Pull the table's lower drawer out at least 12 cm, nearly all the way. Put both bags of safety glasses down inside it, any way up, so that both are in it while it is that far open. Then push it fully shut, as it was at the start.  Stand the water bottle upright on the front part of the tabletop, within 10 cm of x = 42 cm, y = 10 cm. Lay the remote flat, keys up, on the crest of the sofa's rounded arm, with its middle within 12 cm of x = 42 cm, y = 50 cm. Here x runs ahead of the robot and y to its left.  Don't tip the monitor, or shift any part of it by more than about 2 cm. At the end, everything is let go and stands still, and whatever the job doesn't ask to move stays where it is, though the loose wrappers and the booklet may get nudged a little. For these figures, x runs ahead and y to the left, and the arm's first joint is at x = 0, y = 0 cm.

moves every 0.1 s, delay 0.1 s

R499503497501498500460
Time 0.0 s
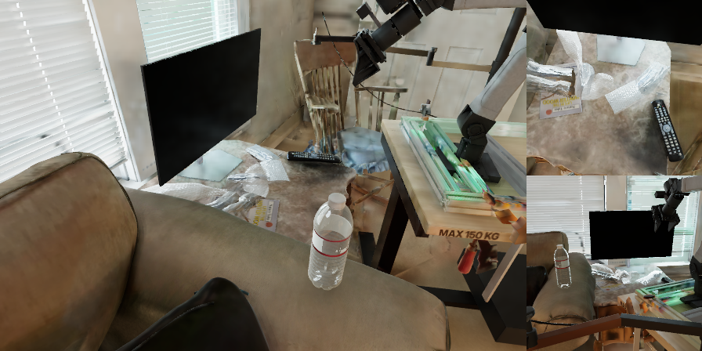C533 R560565467431569520528501596074

R498506494502496499460
R497515487504490497460
R497525481506485495462
R498537475508481493484
R501548471510478490500
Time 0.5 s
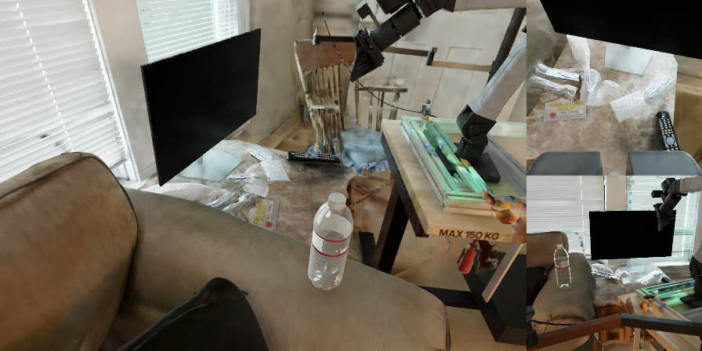C533 R556565464427566516519497598000

R501550469511476489500
R500550470511476489500
R500551471512475489500
R500556471512475487500
R502558471512475486500
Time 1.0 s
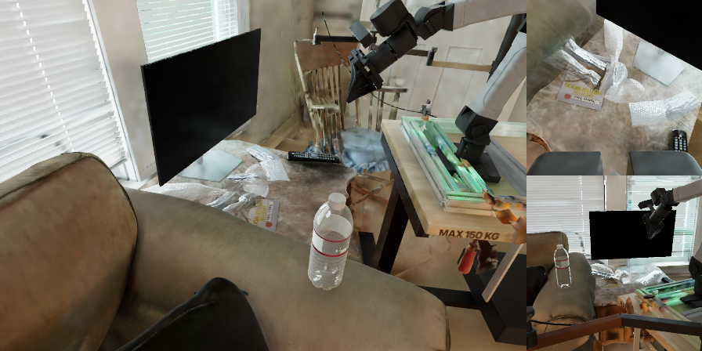C533 R553575452426567505492484598000

R501557471512475487500
R502556471512474488500
R503556470512474488500
R505557470512474487500
R505557470513474487500
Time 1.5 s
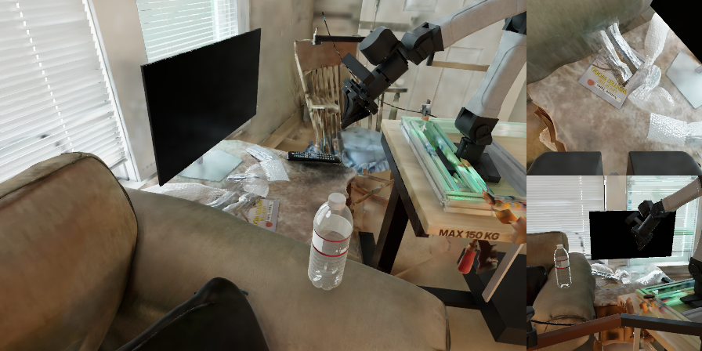C533 R549590439432573492458471586000

R505556471513474488500
R506556472513474488500
R508555474513474488500
R508554475513473488500
R507551477513473490500
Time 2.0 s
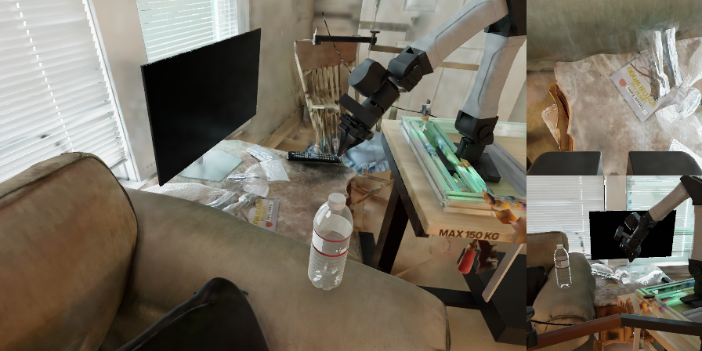C533 R546605427443581484431464563000

R504547477512473491500
R502543478512473492500
R501540479512473492500
R498540478511472493500
R497542477511472494500
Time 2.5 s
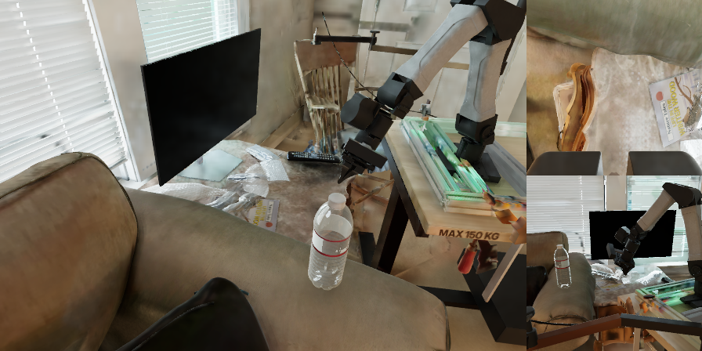C533 R546621419457589481412465532000

R500547479511473493500
R502550480510474493500
R503541486508480494500
R505542489508479494500
R505545490509477494500
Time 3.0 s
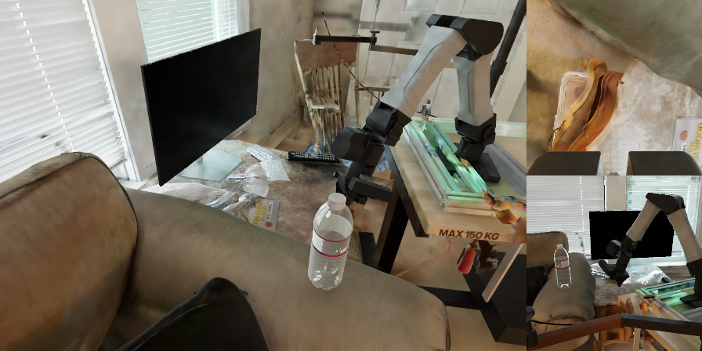C533 R544635411469593481405468501000

R506537492507482495500
R510541494508480494500
R509543494509478494500
R508550495511475493500
R512552496512474492500
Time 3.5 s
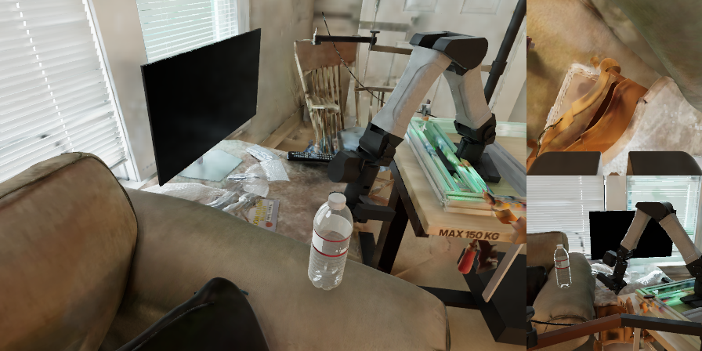C533 R544648408477596484407473476000

R510552499512478498500
R509552500511483504500
R511548504511488505500
R517552512514491504500
R519555517515493504500
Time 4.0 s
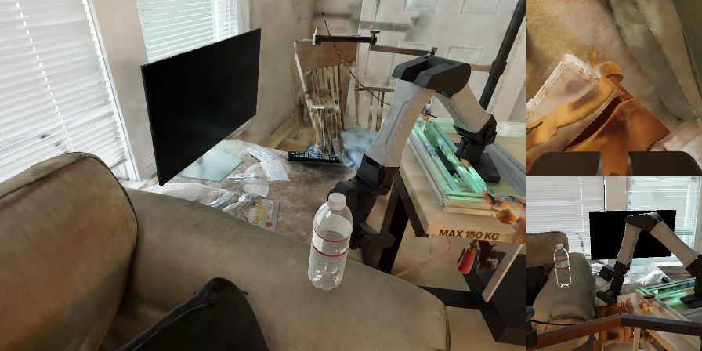C533 R540663403471595486417468454000

R521550520515495502500
R521546521515496501500
R514538519513496502500
R511534516512496503500
R509529514511496502500
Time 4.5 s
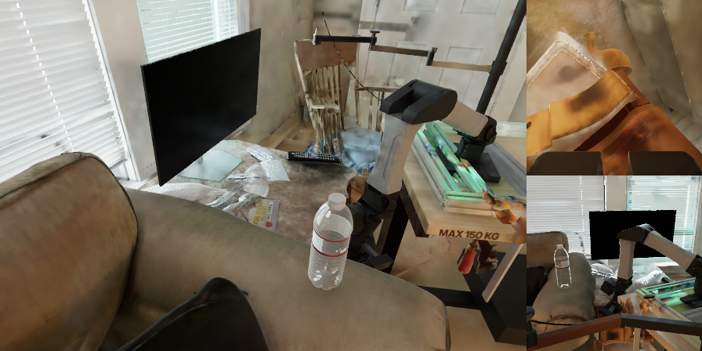C533 R540677406462592494424465446000

R509522510509497501500
R509520509508497500500
R508520508507498500500
R509521509507498500500
R511522510507498499500
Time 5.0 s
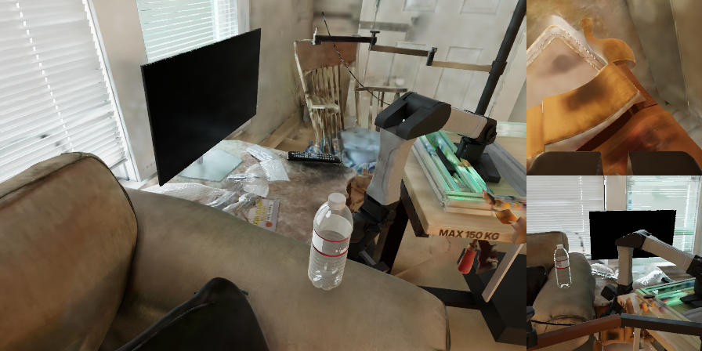C533 R538681407456590499427463442000

R512522510507497499500
R512521509506497499500
R513519509506498498500
R513516509505499497500
R513514508504499497500
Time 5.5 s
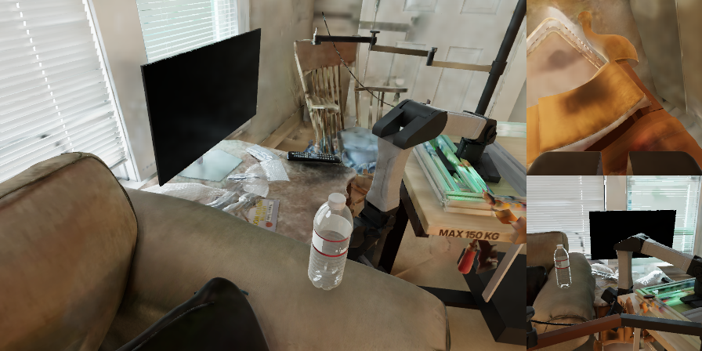C533 R537684408453588500429463440000

R513513508504499497500
R513513508504499497500
R513514508504499497500
R512512508504499497500
R509508505502499497500
R505503502
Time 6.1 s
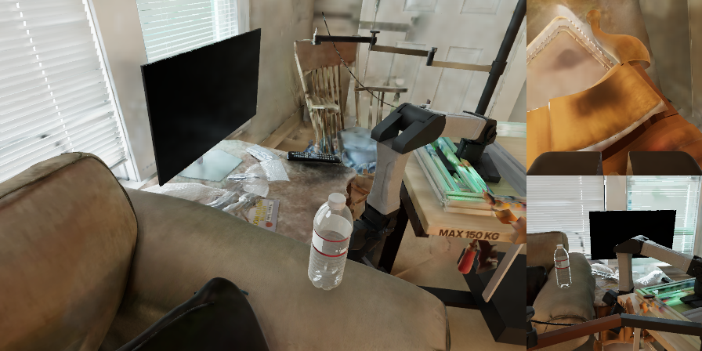C533 R539687410455589503429466438000

R503501501
R503501501
R503501501
R503501501
R503501501
R503501501
R503501500
hold
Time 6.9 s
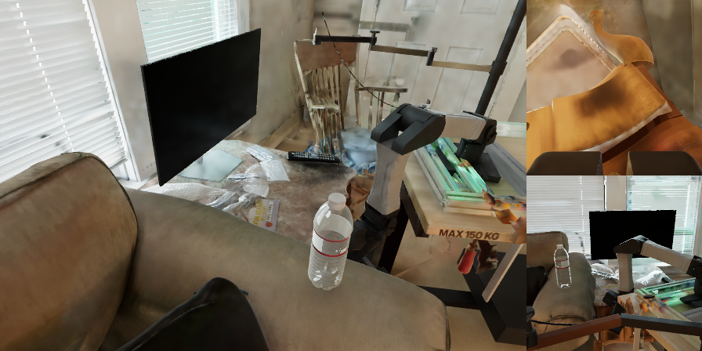C533 R540687410455589503429467438000

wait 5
R497501500
R494502501
R492504501
R491503501
R489505500
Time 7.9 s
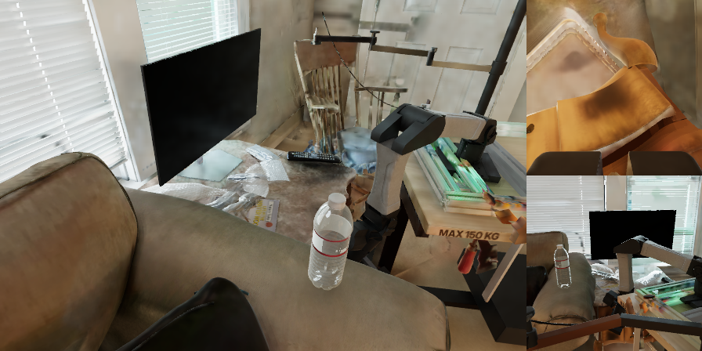C533 R540688410457590503429468438000

R489507501
R488508502
R489506503
R490507504
R491508504
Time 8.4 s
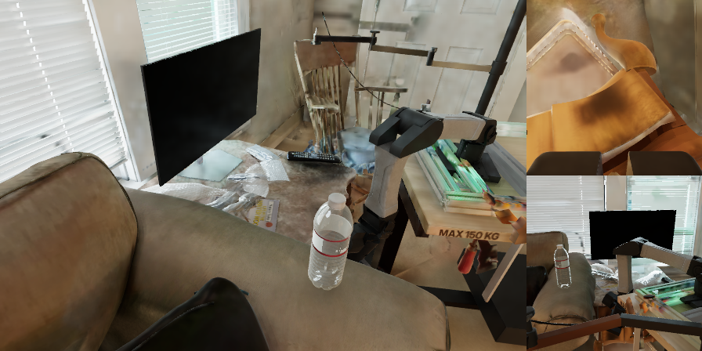C533 R539690409457590502429468437000

R492509504
R493509504
R492509503
R491508502
R490508502
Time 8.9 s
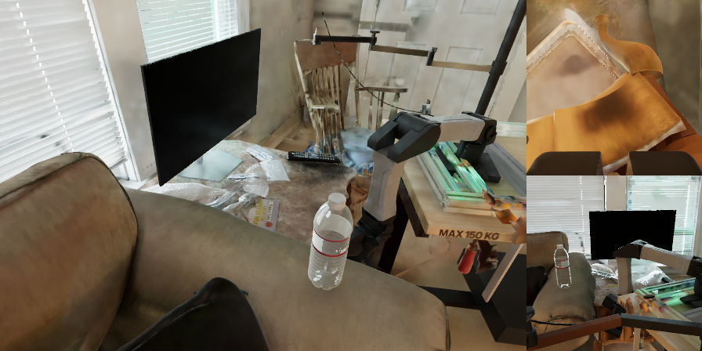C533 R539693410457590503429469437000

R491508502
R491507502
R491508502
R493511503
R494511503
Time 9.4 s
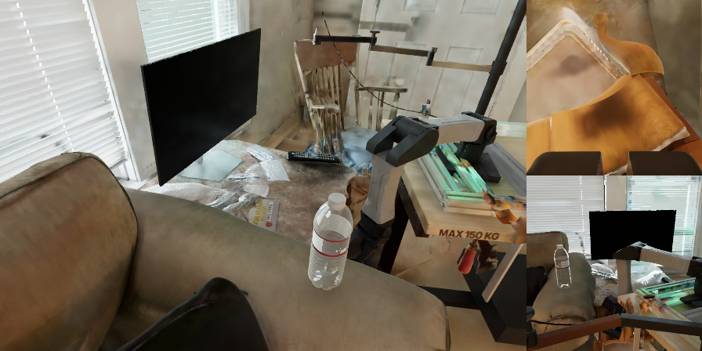C533 R538695410456590503429468437000

R497513504
R498515504
R499516504
R500500500
R500500500500500500500
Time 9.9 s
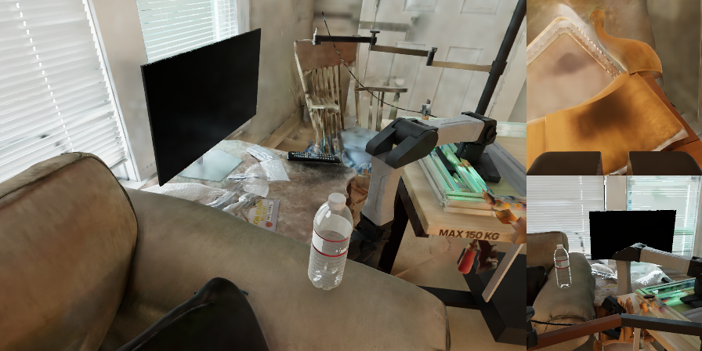C533 R537696409455589504430467437000

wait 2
R502503501499501498500
R505506499497501497500
R511507496495502494500
R517508493492502491500
R523508488489502489500
R530509485487502486500
R533508483487502485500
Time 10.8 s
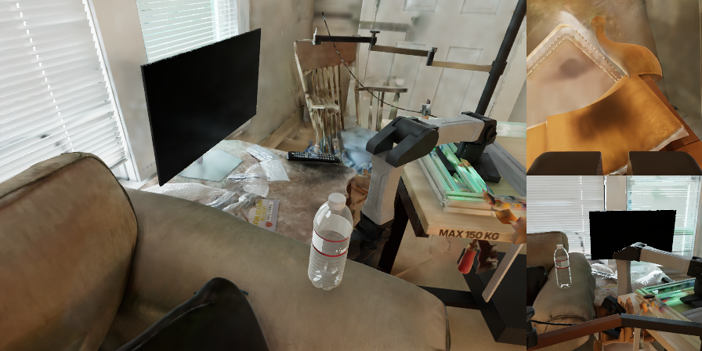C533 R539696409458591501427467440000

R533507481486502485500
R535506480485503482500
R537506479484503480500
R539505477482504478500
R541504476481504477500
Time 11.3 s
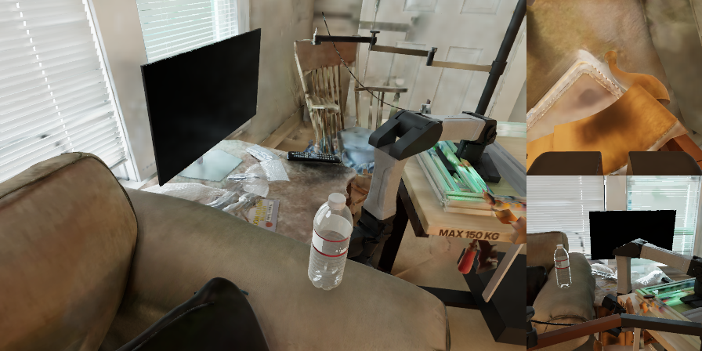C533 R547697405472596492421472445000

R543503474480505476500
R545502474480506475500
R545501474480507475500
R543499475482507476500
R535499479485506481500
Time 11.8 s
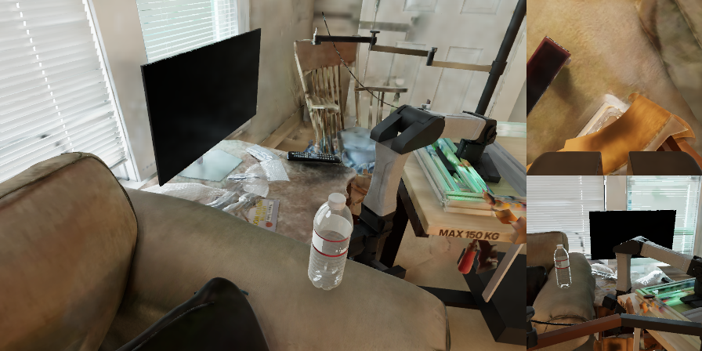C533 R561698398498597475412486454000

R531498482487506483500
R527497484490505485500
R524497485491505487500
R521497486491504488500
R518497488492504490500
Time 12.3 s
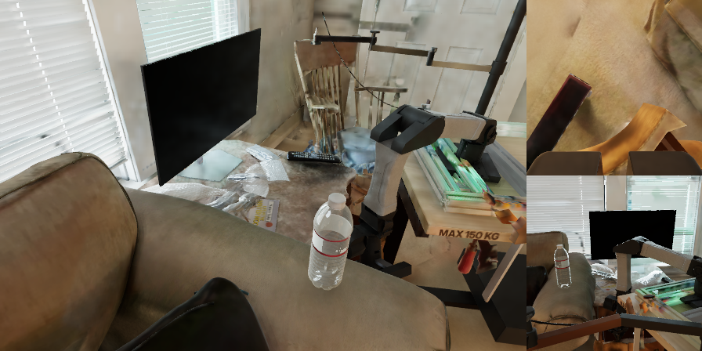C533 R569698394511593465408496460000

R518497488493503490500
R518497488493503490500
R518497488493503490500
R519497487492503490500
R519497487492502490500
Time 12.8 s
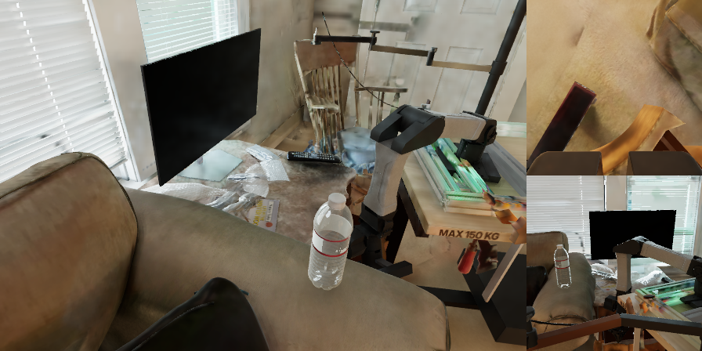C533 R571698393514591462407499463000

R519497487493502490500
R519498487493501491500
R518498487493501491500
R518498487493501491500
R518498487493501491500
R518498487493501491500
R518498487493501491500
R516492489493502492500
R515486491493502494500
R510475494494503497500
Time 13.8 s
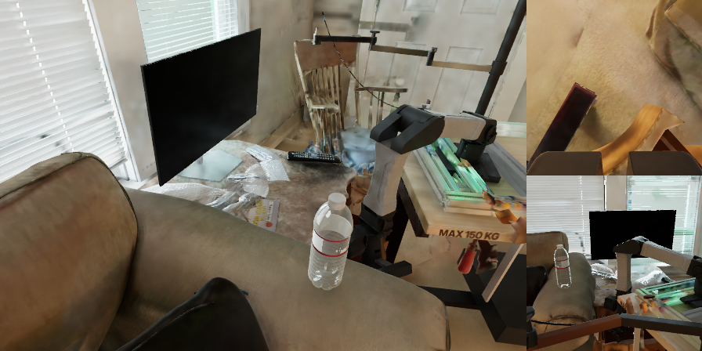C533 R571698393514591462407500464000

R505465497495504499500
R498460501496507501500
R485460507499510505500
R465453514501515511500
R453448524503520515500
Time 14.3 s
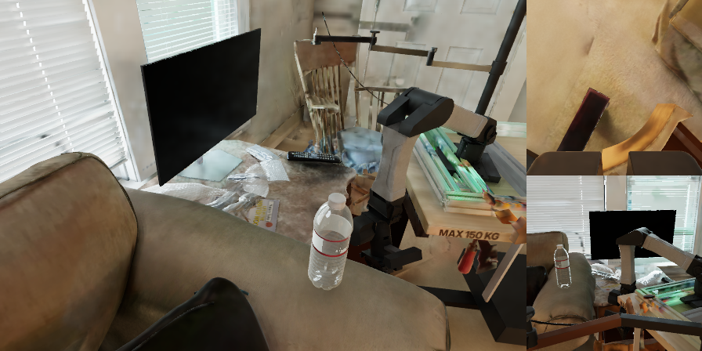C533 R577687396516590460405502469000

R449445534506524516500
R451445538508525515500
R457448535506526513500
R462450531503528510500
R469453527500529507500
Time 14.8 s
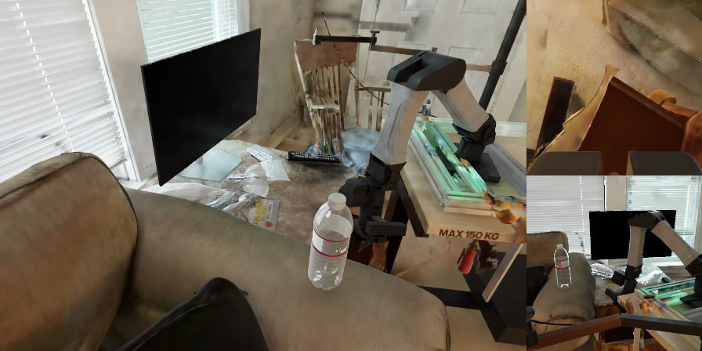C533 R564669405493592463401489491000

R473455524498529506500
R476455522496529506500
R477455521495530505500
R477456522494530504500
R476457522494530505500
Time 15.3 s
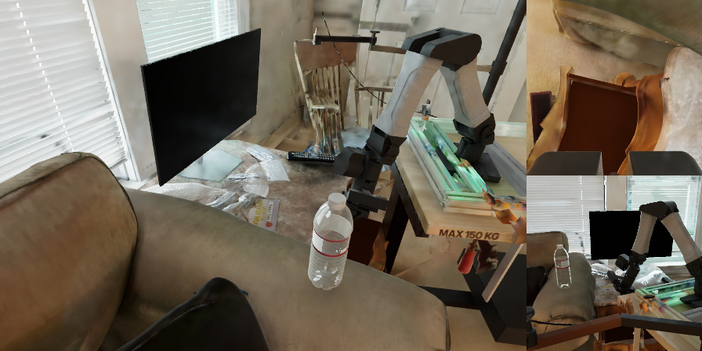C533 R554652413474590465405483528000

R473460524494530505500
R472462525494530505500
R469466526494531505540
R463465526494531506540
R456465526494531508540
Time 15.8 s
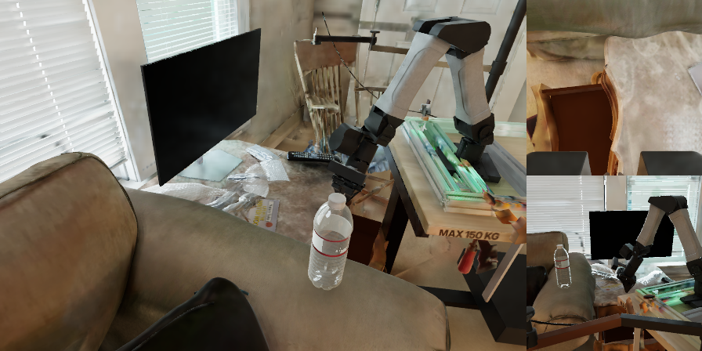C533 R549642420462587470421486559019

R453464526494530509538
R452467528494530509519
R452470529494530509509
R452475531494531508500
R454482532494531507500
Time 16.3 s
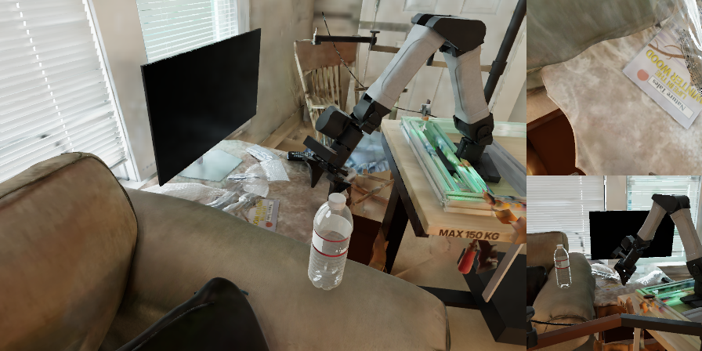C533 R535634428448582478446488583067

R455490533494531505500
R458495535494531504500
R458495536494531504500
R457493536494531504500
R457492535494530505500
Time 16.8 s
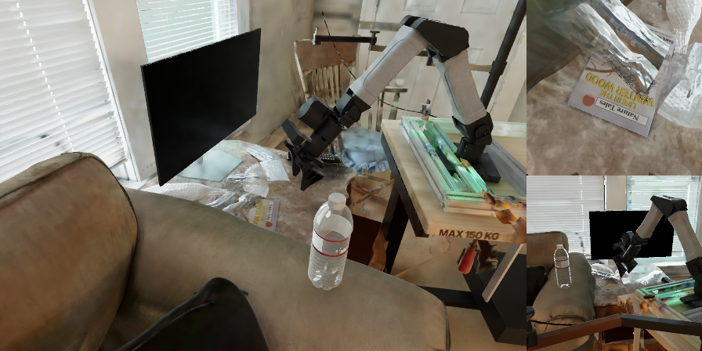C533 R520631438439579491478493597067

R460493533494528505500
R468494528496523504500
R473495526496521504500
R476495524497518504500
R477495522498516504500
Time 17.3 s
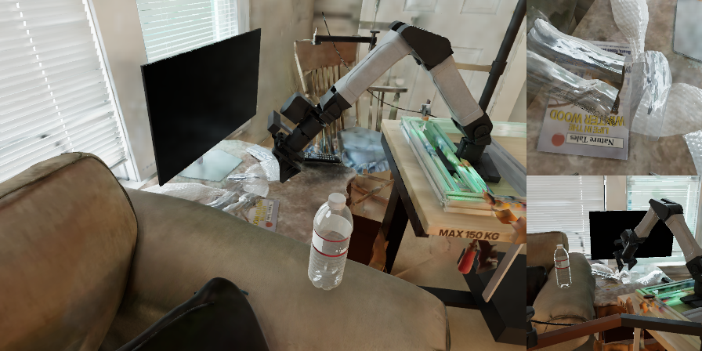C533 R509630445436577503504500600067

R480495521499515503500
R482496520499513503500
R483496519499512503500
R484496519499511503500
R484496519500510503500
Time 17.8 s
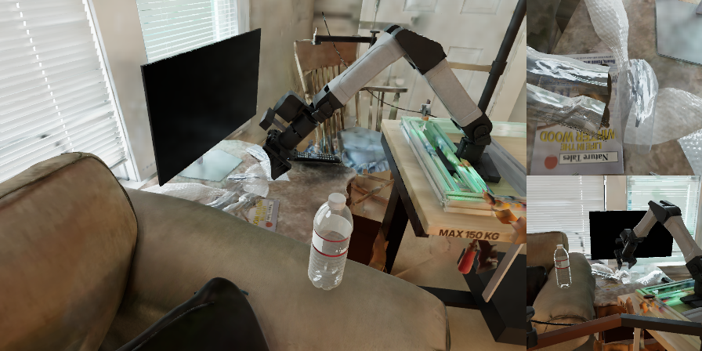C533 R504630448436576508516503599067

R484496518500510503500
R486496517500509503500
R489496515500507502500
R491497514501506502500
R491497514501505502500
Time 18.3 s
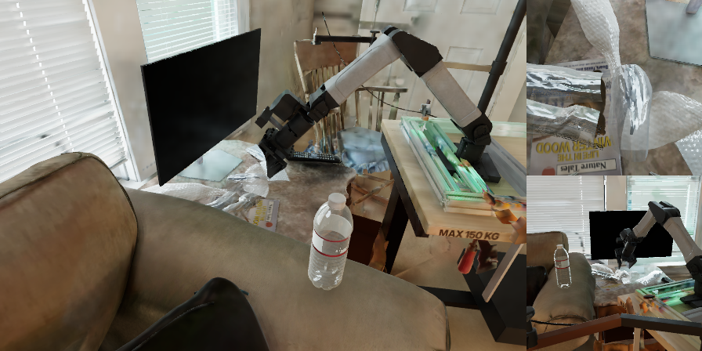C533 R502630450436576511522504598067

R491497513501505502500
R491497513501505503500
R494497511501504502500
R496498507501502501500
R497498503
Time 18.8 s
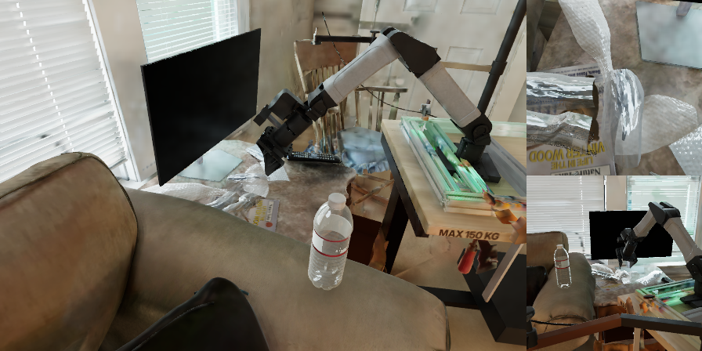C533 R500629453436576514526504597067

R498499500
hold
hold
R495504501
R489508503
R480516507
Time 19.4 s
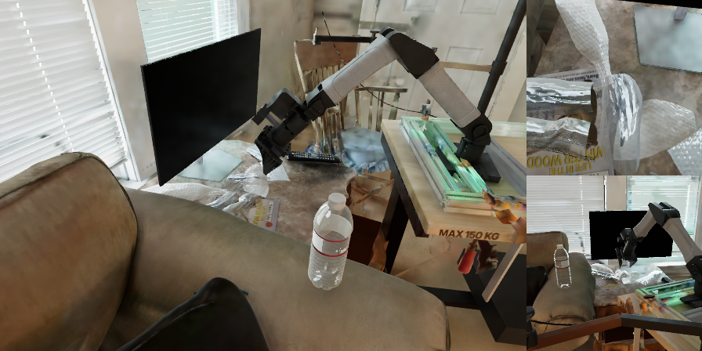C533 R498629453435575515526504596067

R475523511
R480522511
R481525510
R480524508
R482519505500497500500
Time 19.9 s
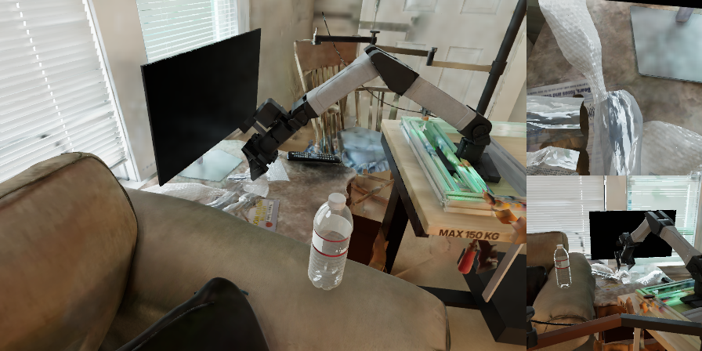C533 R488638458436575516528504596067

R488518503500497499500
R490517502500497499500
R490515502500497500500
R494513501500497499500
R497513500499497498500
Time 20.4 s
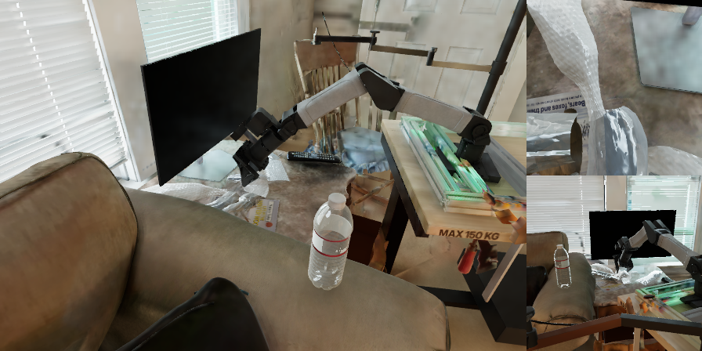C533 R482645460435574517528503596067

R497511500499497499500
R497510499499497499500
R498510499499497499500
R498510499499497499500
R498510499499497499500
